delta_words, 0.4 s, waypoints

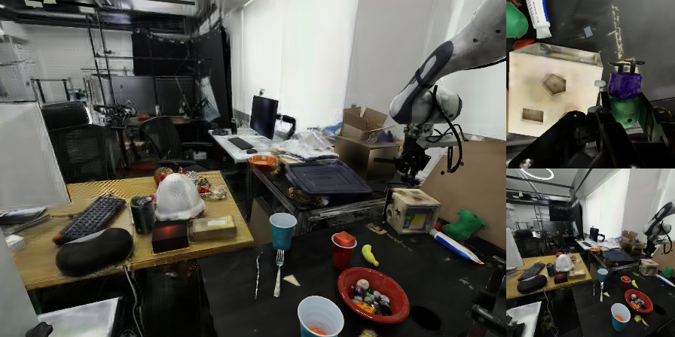R 580 351 844, 2 100 -1, -98 2 -17, 30. Camera 592, 0 35 94, 100 -1 0

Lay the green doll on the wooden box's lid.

R right 45 down 74 away 42 tipaway 1 cw 9 tipleft 1 close 15
